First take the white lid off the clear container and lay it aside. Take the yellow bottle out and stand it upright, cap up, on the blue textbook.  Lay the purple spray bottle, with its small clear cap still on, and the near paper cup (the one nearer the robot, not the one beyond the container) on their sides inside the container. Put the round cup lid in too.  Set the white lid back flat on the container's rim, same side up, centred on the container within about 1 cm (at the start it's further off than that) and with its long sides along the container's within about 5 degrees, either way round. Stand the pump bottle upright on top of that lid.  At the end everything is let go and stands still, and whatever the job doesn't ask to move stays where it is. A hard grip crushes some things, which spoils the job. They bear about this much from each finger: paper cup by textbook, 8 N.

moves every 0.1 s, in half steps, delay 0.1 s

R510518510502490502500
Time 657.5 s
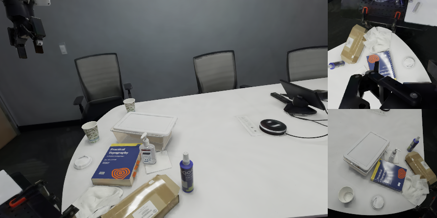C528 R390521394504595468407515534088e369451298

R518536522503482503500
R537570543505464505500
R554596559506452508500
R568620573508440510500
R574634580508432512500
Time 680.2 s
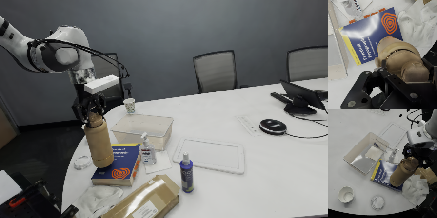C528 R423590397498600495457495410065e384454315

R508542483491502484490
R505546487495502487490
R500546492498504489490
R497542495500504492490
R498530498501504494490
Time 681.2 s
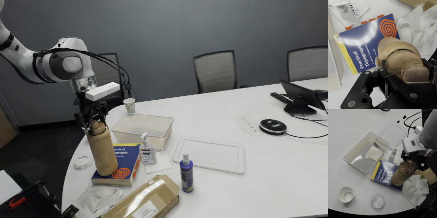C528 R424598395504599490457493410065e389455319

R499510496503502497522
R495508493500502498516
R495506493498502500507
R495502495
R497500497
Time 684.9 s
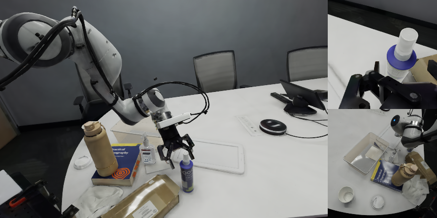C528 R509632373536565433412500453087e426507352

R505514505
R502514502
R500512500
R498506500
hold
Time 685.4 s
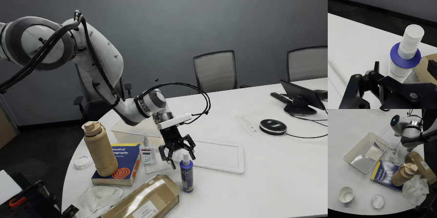C528 R510634373535566434411501454087e426509352

hold
R498496502
R498496500
R498496500
R498496498
R498496498
R498496498
R498496498
R498496498
R500504490500500502488
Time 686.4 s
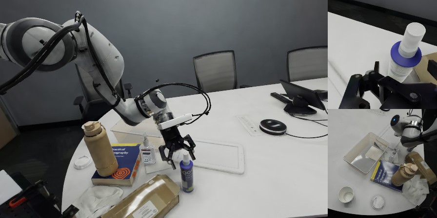C528 R510634373535566434411501454087e427509352

R504510482500500502488
R506516475500500500490
R507524471
R503522476500500500460
R503518484500500500460
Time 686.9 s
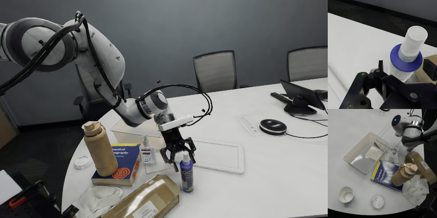C528 R511635371534567434411500454074e428509351

R502512490500498498460
R503508497500498498460
R503508497500498498460
R501508496500498498460
R501482496500498498460
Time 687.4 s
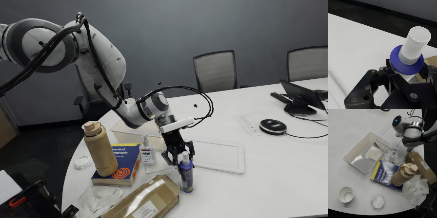C528 R511636370533567433411499455050e428509351

R501458496500498498460
R498430508504498501490
R494400517506496501490
R488366546513492507490
R476344569520488513490
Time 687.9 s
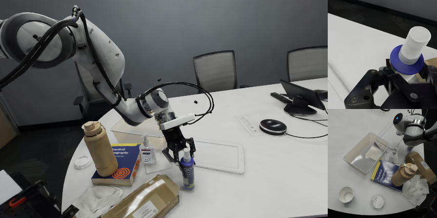C528 R513631372535568435412500453050e427505350

R464334588525486518490
R456332595528486521490
R444350604530482523490
R434372610531480525490
R418416621533474528490
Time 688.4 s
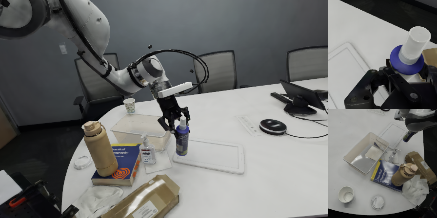C528 R510605391535580451417502444050e422490345

R407452631533470528490
R399488633531466527490
R394510634529466527490
R392520634529466527490
R396524637529466527490
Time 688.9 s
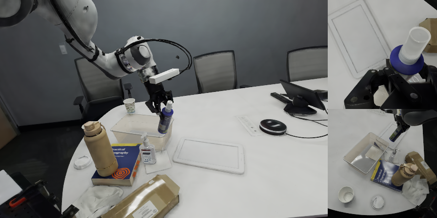C528 R494600417530592475430503428050e419484343

R399528639529464527490
R402530644531464527490
R406532647531464527490
R411530652531466527490
R417528652529468525490
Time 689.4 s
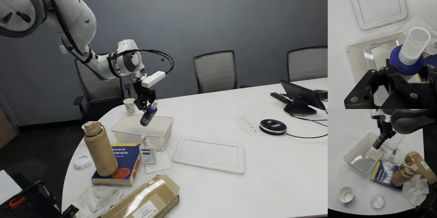C528 R473606442519598498448508415050e419488346

R421526650529468525490
R439520628526474522490
R454514605520480519490
R478504571513488513490
R494496546510494508490
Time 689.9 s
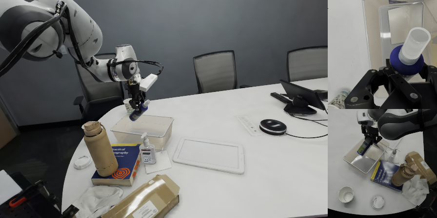C528 R459612463507599514463515408050e421497351

R501490531506498508490
R501488523505500505490
R500486520505500505490
R498486518503500507490
R499488514
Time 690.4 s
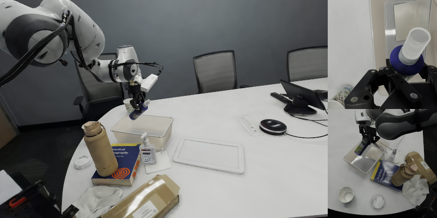C528 R459612466505599516464517408050e422500352

R500494508
hold
R498502498
R497502495
R497500497
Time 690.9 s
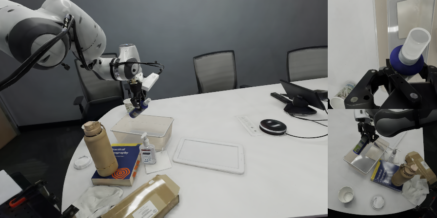C528 R459611468503598517464517408050e423501352

hold
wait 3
R496524499506498501490
R492550500511498505490
R485582503519496508490
R479608503526494512490
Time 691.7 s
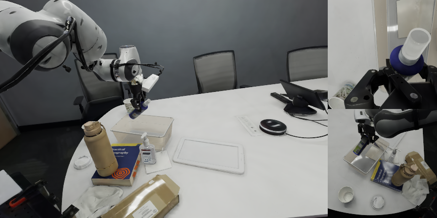C528 R458614468502598518464518408050e424503352

R474620505529494515490
R472622504531494515490
R472612506529494515490
R474600508528494512490
R475582511521496509490
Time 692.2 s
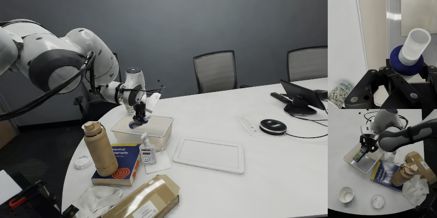C528 R455636468493594532466528410050e430516351

R478568516515498505490
R489558522512500503490
R500554529508500500490
R506554530506500499490
R506562530
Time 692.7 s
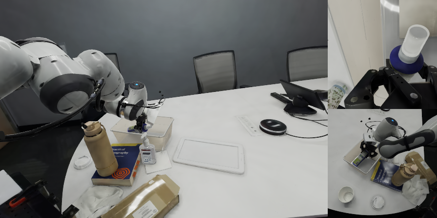C528 R454648468489592537466532412050e432527351

R501564531
R497566530
R495552523
R492538519
R491524512502498498514
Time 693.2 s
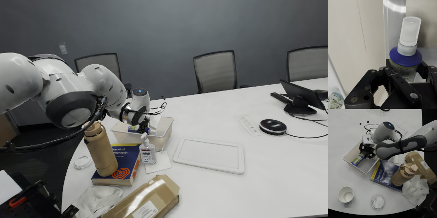C528 R455656472489591539465533412050e430536353

R492514508500498498511
R490508506500498498512
R490508506500498498506
R491510504
R494510501
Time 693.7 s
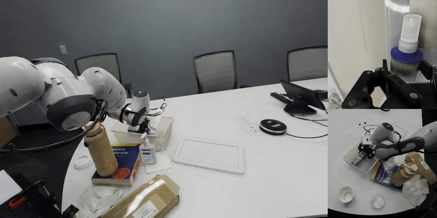C528 R455657473489591539466534412062e429539354

R498508500
R502504498
R507500497
R505500497
R504500499
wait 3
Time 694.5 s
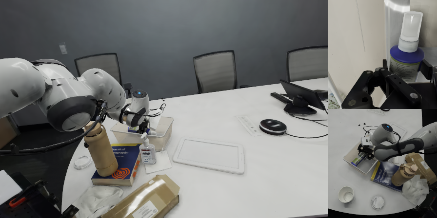C528 R454658473489591539466534412062e429539354

hold
R502474490
R504446480
R505410468
R504380454
R503358441
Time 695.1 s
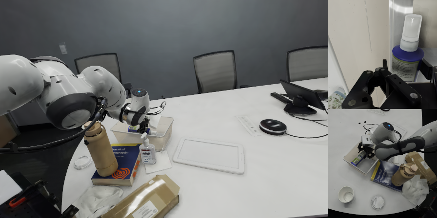C528 R457653474491591541467536413062e430536353

R495350429495500505500
R477352427491500502526
R459360425490498500526
R416386434483494486524
R379408446477490474514
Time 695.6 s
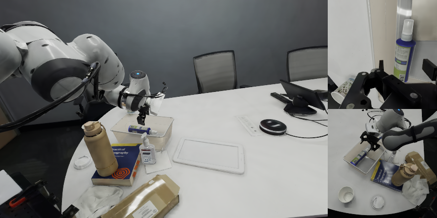C528 R460630469493591542469538413078e432515348

R342428456470488459505
R321436466467486446500
R314436471467486437500
R320430472469488436500
R331428466468490433500
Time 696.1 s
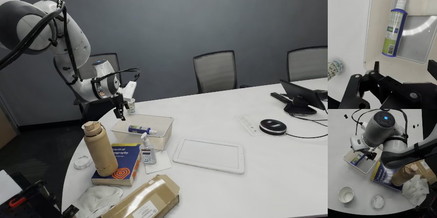C528 R431620469515595528489529405087e411494356

R344432465470490434500
R352436467470490434500
R355442472472488434500
R359468479476486433500
R361492487482484433500
